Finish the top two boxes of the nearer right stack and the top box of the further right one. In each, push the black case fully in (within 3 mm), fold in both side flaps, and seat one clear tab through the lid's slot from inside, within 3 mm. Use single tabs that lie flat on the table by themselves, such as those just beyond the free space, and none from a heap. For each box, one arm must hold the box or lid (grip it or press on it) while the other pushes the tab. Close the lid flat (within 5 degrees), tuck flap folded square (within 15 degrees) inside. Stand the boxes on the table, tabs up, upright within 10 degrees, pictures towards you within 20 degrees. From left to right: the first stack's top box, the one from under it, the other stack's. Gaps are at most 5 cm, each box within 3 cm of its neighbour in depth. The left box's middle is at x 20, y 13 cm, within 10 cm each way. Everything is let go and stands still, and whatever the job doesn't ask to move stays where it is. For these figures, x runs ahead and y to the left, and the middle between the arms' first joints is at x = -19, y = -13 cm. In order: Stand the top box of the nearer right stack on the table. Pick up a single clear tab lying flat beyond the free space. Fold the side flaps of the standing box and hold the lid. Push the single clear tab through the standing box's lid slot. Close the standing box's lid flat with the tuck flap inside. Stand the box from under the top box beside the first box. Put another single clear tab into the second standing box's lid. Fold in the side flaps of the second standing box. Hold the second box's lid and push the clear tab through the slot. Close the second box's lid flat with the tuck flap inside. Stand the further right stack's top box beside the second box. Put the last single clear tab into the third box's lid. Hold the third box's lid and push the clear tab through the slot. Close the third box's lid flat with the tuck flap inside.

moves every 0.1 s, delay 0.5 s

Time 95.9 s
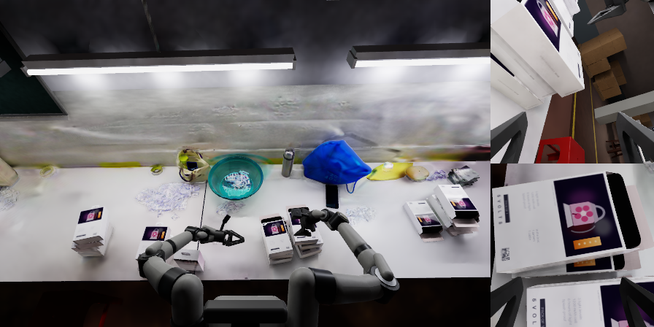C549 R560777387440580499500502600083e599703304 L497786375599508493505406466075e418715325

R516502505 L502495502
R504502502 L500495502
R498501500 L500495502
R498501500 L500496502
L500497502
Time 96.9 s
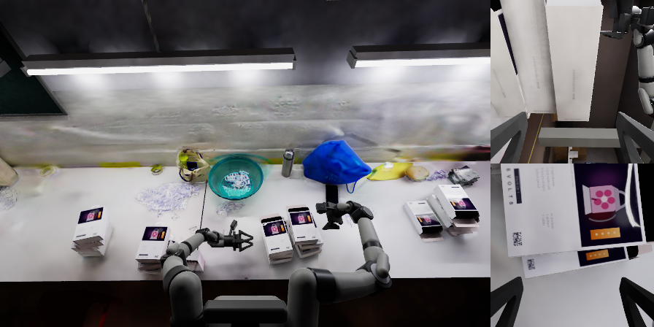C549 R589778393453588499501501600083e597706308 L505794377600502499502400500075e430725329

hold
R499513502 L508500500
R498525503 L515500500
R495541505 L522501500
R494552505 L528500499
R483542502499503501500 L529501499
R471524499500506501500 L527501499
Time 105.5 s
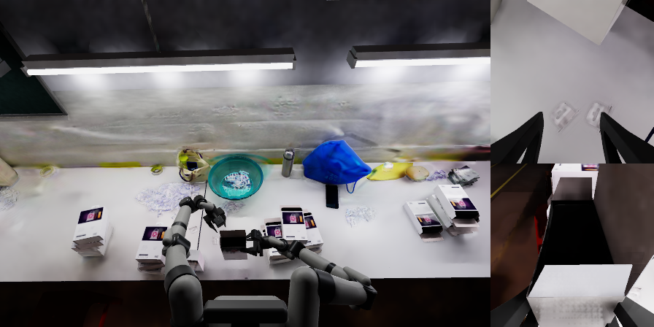C549 R483779361404527501501500600047e590729302 L464795393524592468412507454048e433716336

R482508499 L501529493508517500500
R482507498 L501513497504509499500
R482509497 L502502500502503499500
R487506497 L502499501
R493503497 L501500501
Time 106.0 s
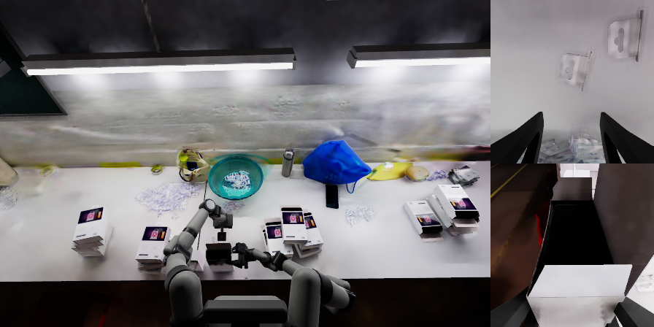C549 R468792355404527500501501600047e579743302 L466814400502599511400501508048e431726332

R498503497
R499502498
R499502498
R498502498
R499502498
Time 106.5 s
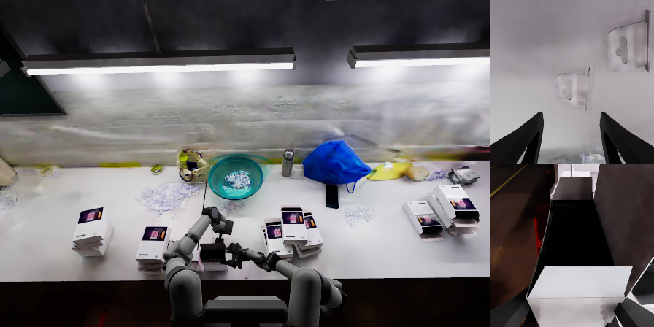C549 R462793355403526500500501600047e574746303 L466817399503599513401501516048e431730329

R499502498
R500502498
R499502498
R500502498500499500527 L499506501500501500512
R501502498500499499527 L498513502500502500512
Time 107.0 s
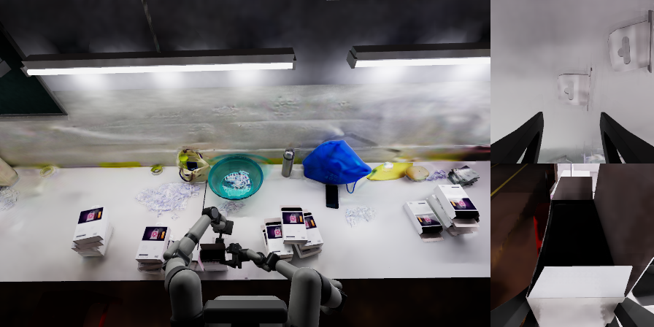C549 R462793355403526501501501600047e574746303 L466817399503599513401501516048e431730329

R512498499500500499520 L499518500499501500507
R522493501 L505517498
R531484503500500495500 L506512499
R534475506500500490500 L504509498
R526468510502499488500 L503506498
R518472510502500487500 L503504498
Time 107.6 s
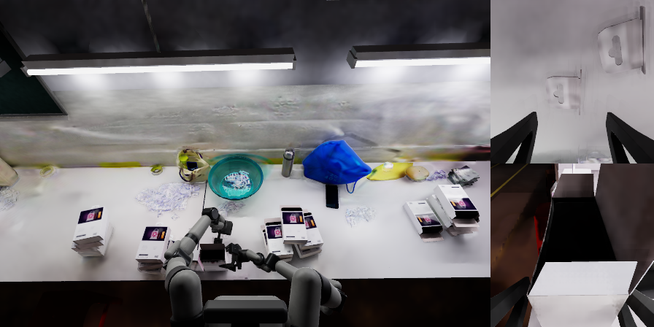C549 R462794354404526500501501600073e576744303 L463821400503599514402500518058e432730330

R508484505501500492500 L503503498e502495503
R503492503 L502503498e501495503
R502499502 L502501499
R502500501 L502498502
R502500501
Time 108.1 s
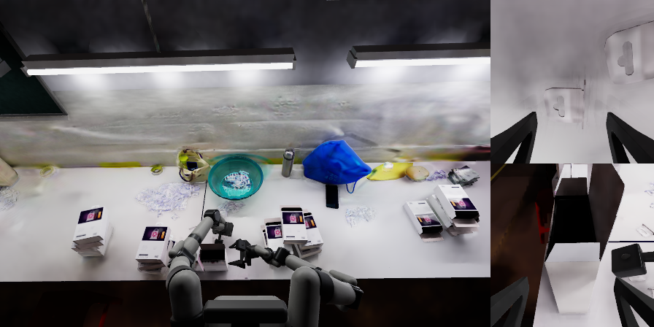C549 R475785356409541500501502600073e585734304 L464824401503599514402501518058e435730331

L500501498
hold
hold
hold
hold
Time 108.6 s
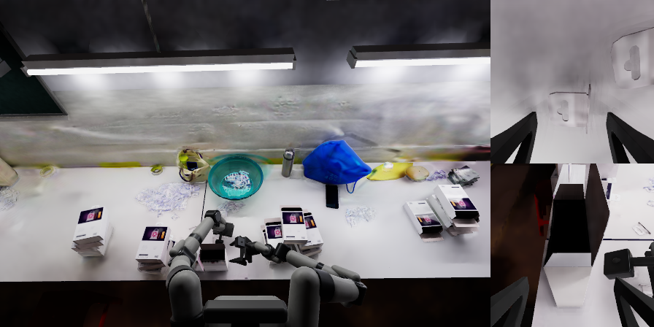C549 R475782357410543500500501600073e587730306 L465825400503599514402501518058e436729331

L499502500
L500502501
L500502501
L503501502
L502501502
L500500500
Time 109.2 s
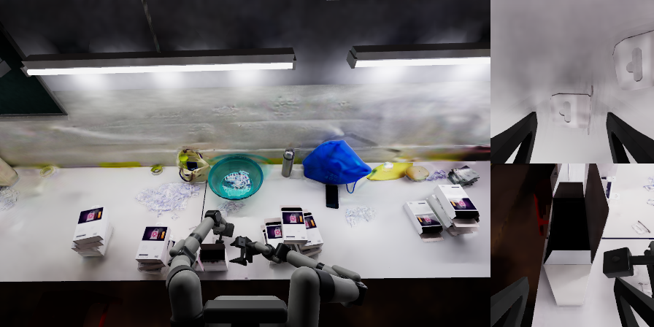C549 R475783357410543500500501600073e587730306 L465825400503599513402501518058e436729332

hold
hold
hold
L500499501500500500464
L500500500500500500464
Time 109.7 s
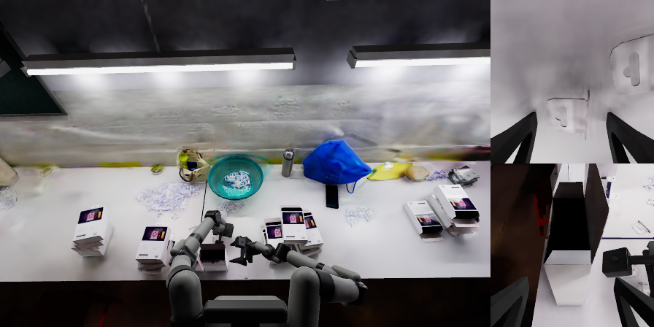C549 R475783357410543500500501600073e587730306 L464826399503599513402501518058e436729332

L500500500500500500476
L501501499499500500495
hold
L499501498
hold
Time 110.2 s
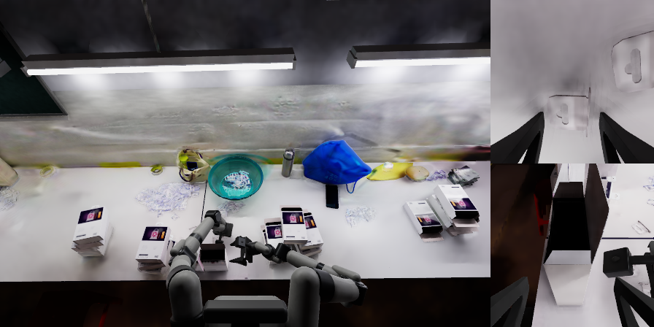C549 R475783357410543500500501600073e587730306 L465825400504599514402501518027e436729332

L499501499500500500538
L500501499500500500538
L500501499500500500526
L501501499500500500507
hold
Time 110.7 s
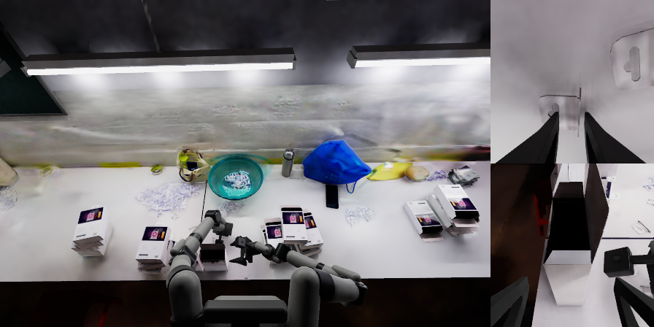C549 R475783357410543500500501600073e587730306 L465825400504599513402501518021e436729332

hold
hold
L500492500
L500483500
L499477501
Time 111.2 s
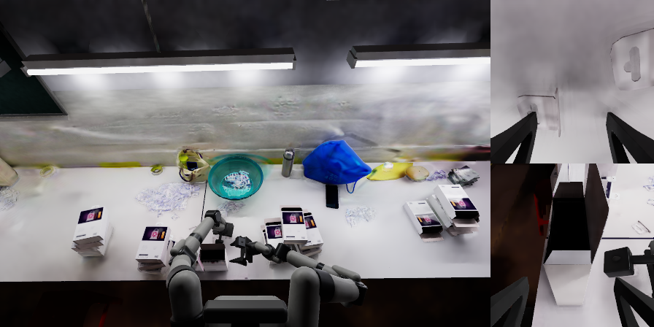C549 R475783357410543500500501600073e587730306 L465825400504599513402501518058e436729332

L497476503
L497484504
L498492503
L498497502
L498497501
L498497501
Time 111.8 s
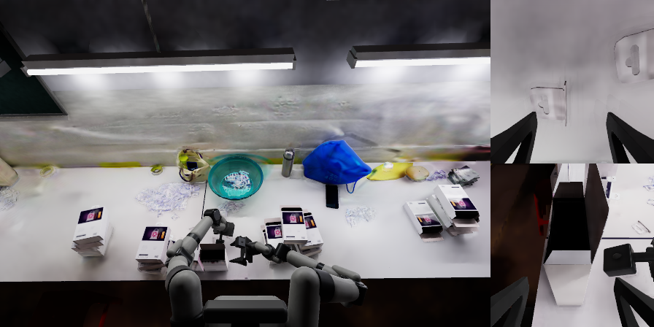C549 R475783357410543500500501600073e587730306 L466820399504599513401502517059e433728331

L498497501
L499498501
hold
L500498501
hold
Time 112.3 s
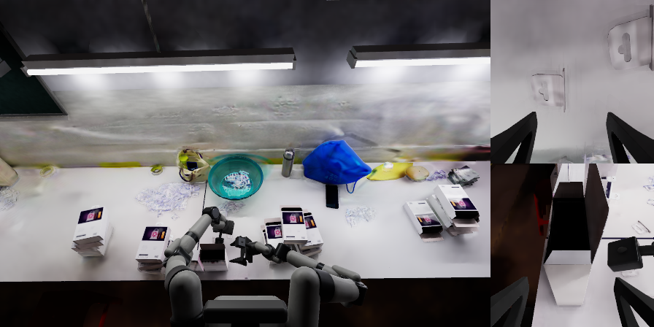C549 R475783357410543500500501600073e587730306 L465818400504599513402501517059e431727331

hold
hold
hold
L506500499501500500490
L513500499501500500490
L518500499500500500493
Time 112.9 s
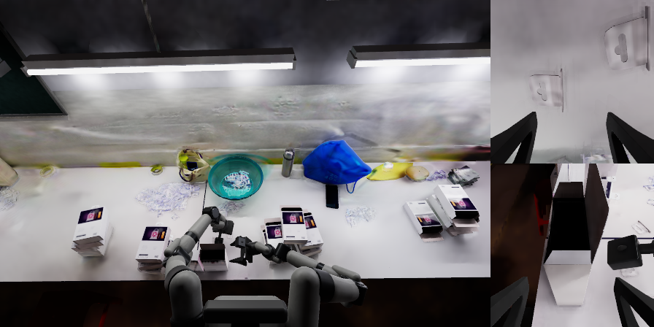C549 R475783357410543500500501600073e587730306 L465818400504599513402501518059e431727331

L518502498
L515502499
L506503499
L501503500
L500503500
L500503500
L500503500
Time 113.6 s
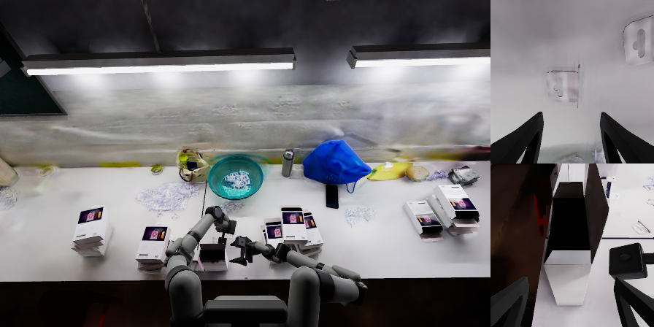C549 R475783357410543500500501600073e587730306 L471817399503599513402500519048e432728331

hold
hold
hold
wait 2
L501506499500501500511
L502513498500501500511
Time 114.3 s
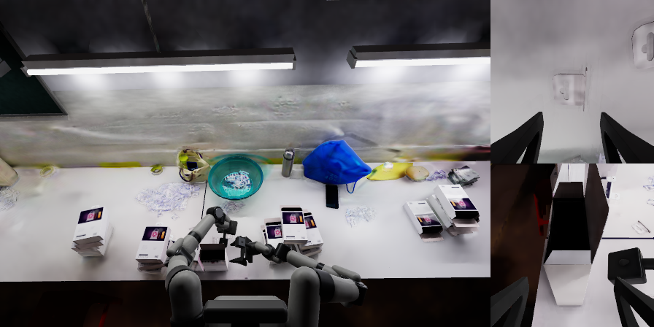C549 R475783357410543500500501600073e587730306 L471817399503599513402501518048e433728331

L503517497500500499508
L503517498
L502512499
L503507499
L503503500
L502502500
